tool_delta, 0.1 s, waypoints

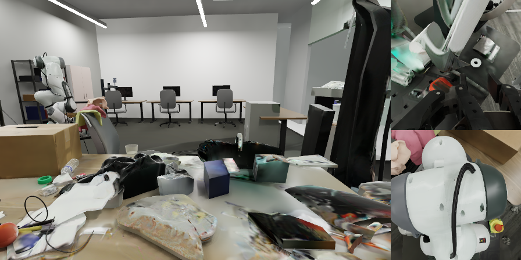R -1099 431 1871, 18 66 73, 98 -7 -17, 27. Camera 540, 0 22 98, 100 0 0

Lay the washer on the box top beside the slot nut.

R499509509498501501501
